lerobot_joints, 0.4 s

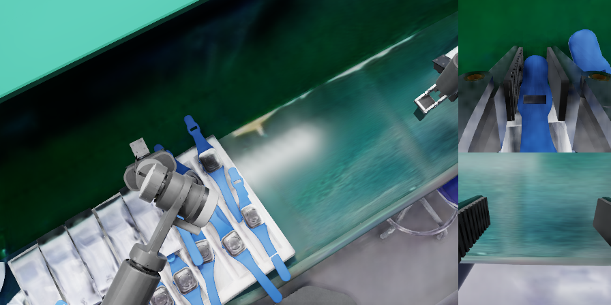R joints -58 62 88 -102 35 135 11, 446 -421 79, -6 1 -100, 1 -100 -1, 74. L joints -128 -95 146 -75 -9 86 -54, 657 140 17, 42 -2 -91, -4 -100 0, 19. Camera 326 134 954, 27 -16 -95, -50 -86 0
{"right_j1.pos": -58.1, "right_j2.pos": 62.5, "right_j3.pos": 88.0, "right_j4.pos": -102.4, "right_j5.pos": 34.7, "right_j6.pos": 134.8, "right_j7.pos": 10.8, "right_grip.pos": 99, "left_j1.pos": -128.4, "left_j2.pos": -95.4, "left_j3.pos": 146.2, "left_j4.pos": -75.0, "left_j5.pos": -9.0, "left_j6.pos": 86.2, "left_j7.pos": -53.5, "left_grip.pos": 26}

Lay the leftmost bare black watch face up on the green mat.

{"right_j1.pos": -57.8, "right_j2.pos": 62.7, "right_j3.pos": 87.9, "right_j4.pos": -102.1, "right_j5.pos": 34.5, "right_j6.pos": 134.7, "right_j7.pos": 10.7, "right_grip.pos": 99, "left_j1.pos": -130.2, "left_j2.pos": -95.5, "left_j3.pos": 145.8, "left_j4.pos": -76.1, "left_j5.pos": -10.6, "left_j6.pos": 88.1, "left_j7.pos": -52.4, "left_grip.pos": 0}
